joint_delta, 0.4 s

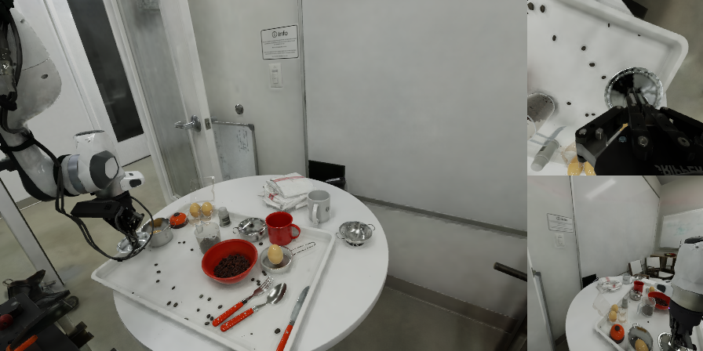R joints 16 35 9 -130 -20 164 20, 456 247 111, 0 1 -100, -38 92 1, 3. Camera 137 -514 610, 73 52 -44, 53 -84 -11

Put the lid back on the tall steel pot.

R529529480605573425645497
